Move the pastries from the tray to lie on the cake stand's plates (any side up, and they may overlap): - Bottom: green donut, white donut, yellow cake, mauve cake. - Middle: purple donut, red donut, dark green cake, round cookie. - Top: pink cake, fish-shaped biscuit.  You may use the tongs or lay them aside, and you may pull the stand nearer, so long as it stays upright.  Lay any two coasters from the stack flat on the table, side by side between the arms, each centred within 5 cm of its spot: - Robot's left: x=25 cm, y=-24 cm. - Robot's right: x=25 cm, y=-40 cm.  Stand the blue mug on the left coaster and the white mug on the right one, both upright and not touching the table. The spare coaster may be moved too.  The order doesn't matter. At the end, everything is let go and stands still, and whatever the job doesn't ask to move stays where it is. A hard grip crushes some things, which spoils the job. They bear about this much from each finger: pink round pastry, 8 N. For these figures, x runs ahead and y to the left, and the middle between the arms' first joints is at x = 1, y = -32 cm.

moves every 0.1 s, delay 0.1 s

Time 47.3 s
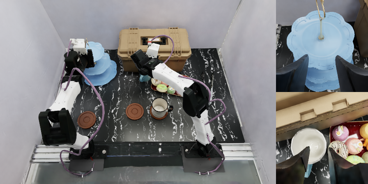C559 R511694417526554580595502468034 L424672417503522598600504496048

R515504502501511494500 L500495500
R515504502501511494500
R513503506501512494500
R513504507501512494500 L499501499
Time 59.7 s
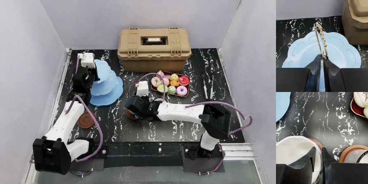C559 R496706365489551585599499514011 L436672397504519598600504495005

R501502501 L500502499
L500502499
L500502499
L500502499
R501500500500501500524 L500502499499500500540
R501500500500501500524 L500502499499500500540
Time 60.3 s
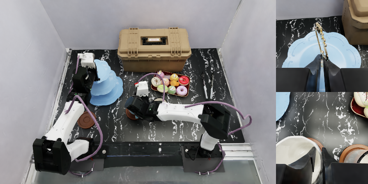C559 R496706365489551585599498514012 L436672397504518598600504495008

R501500500500501500522 L500503499499500500539
R503502499 L500509498496500501508
R504502499 L500512498495500501500
R504502499 L500512498495500501500
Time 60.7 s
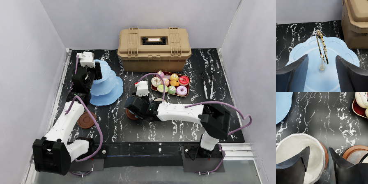C559 R495706365488551585599500514034 L437669397504515599600504495049

R504502499 L499512498495500501500
R504502499 L499511498495500501500
R503490499 L499506487496500500500
R502478500 L498500476
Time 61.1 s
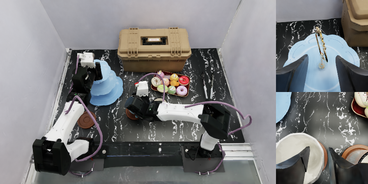C559 R496706365489551585599499513034 L437671396504517598600504495049

R503466502 L498493464
R506459504500502499500 L498489457
R521467512498506499511 L492494461497498500500
R533473520496510499511 L486503467494496500500
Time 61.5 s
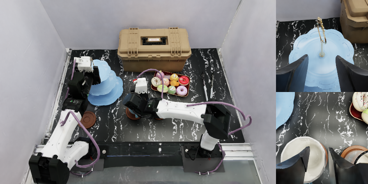C559 R495699366490552585599498513035 L436665386505515599600504495049

R539484523495512499508 L483511475491495500500
R540496525494513500511 L472511482489493499500
R536505522493512501510 L461507487488490498500
R534511521492511502507 L454501490488489498500
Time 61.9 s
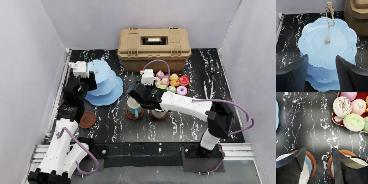C559 R505695374503554584600496499050 L430666378499521598600505500049

R524510515493508503500 L469497493492494498500
R522516515493507503510 L472498493492495497500
R520521515493507503510 L471502493491496497500
R524527518492508503507 L462501492489493497500
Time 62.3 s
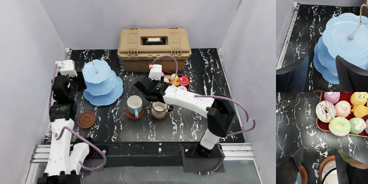C559 R514696381512557581599497487059 L417665375487528595599503513049

R521528515492507502500 L469499494492495498500
R521530515492507502510 L473498494492497497500
R517529514492506503510 L475498494493498497500
R517528514493506504507 L471497494493496497500
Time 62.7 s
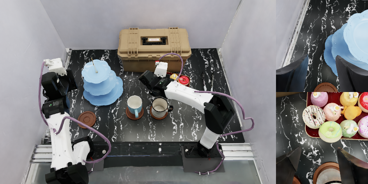C559 R522701387521560577597496477069 L406665373478537590597501523049

R516526513493506504500 L475495495494497498500
R513522511494505504500 L482497497495499498500
R505518505495502504500 L490499498496501499500
R502516504496501504505 L492497498498501499500
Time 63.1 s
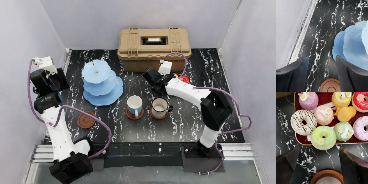C559 R528706391526564573595496469072 L397666371473544586595500530049

R502513504497501504505 L493495499499501500500
R503513505497501504500 L490494500499500500500
R504514506496501503500 L490495500
R504514505496501503500 L490495500499500499500
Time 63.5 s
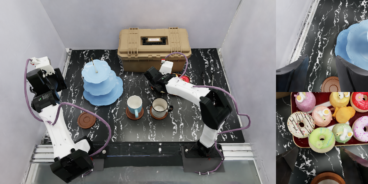C559 R530707393527565571594496467076 L394666370472547584595500531049

R503514505496501503500 L490495499499500499500
R502512505497501504500 L491494500
R500509504498500504500 L494494501
R498507503498500504500 L498495501
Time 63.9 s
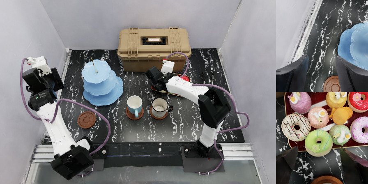C559 R532710394530566569593495465076 L391666370471549582594500534049

R496507502498499504500 L499495502
R496507501498499504500 L500495502
R496506501498499504500 L499494502
R496506501498499504500 L499494502
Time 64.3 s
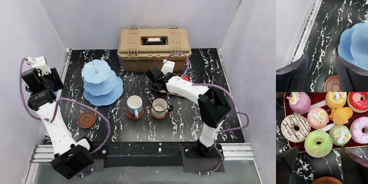C559 R532710394529566569593496464076 L391666369471549582594500533049

R497506501498499503500 L499495501
R498505501 L500497501
R499503500
hold
